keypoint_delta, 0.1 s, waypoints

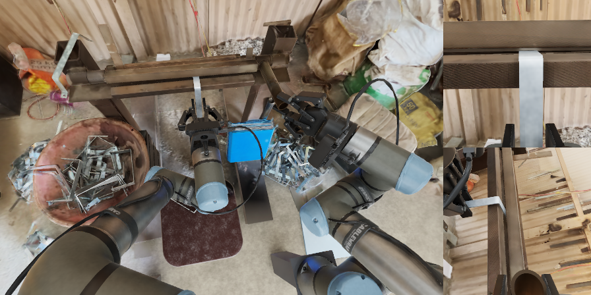R 173 465 292, -75 19 64, 4 -95 32, 31. L -36 595 361, -14 15 98, 99 0 14, 29. Camera 1286, 6 94 34, 100 -6 0

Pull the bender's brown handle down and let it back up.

R500491504500510495500503502 L501492499471513494527513502
